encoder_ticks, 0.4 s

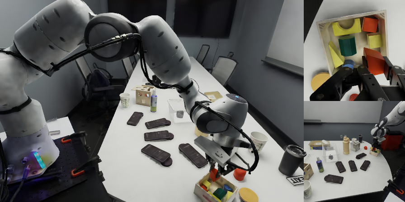R joints -34 56 3 -86 -4 142 -26, 590 -362 99, -2 0 -100, 6 100 0, 30. Camera 83 -608 653, 52 74 -43, 83 -56 3
1664,2691,2078,1073,1999,3661,1750,30

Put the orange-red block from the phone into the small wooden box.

1668,2753,2080,1153,2001,3656,1750,0
